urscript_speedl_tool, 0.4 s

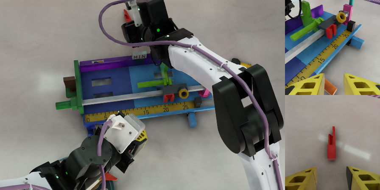R 13 815 569, -32 67 67, 90 0 43, 33. L 17 766 254, 63 40 67, 73 0 -68, 22. Camera 859, 4 91 41, 100 -4 0

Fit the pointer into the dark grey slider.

speedl(in_tool([-0.002, 0.000, 0.046, 0.00, -0.01, 0.00]), a=5) # right
rq_move(162) # right
speedl(in_tool([0.000, 0.000, 0.000, 0.00, 0.00, 0.00]), a=5) # left
rq_move(196) # left
